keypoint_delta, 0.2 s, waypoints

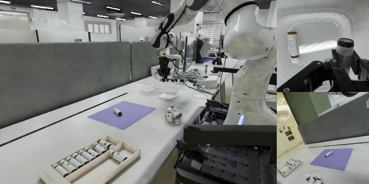R 192 281 1250, 8 98 -17, -70 -7 -71, 24. Camera 417, 0 28 96, 100 0 0

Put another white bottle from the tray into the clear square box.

R525501518484499481518501514
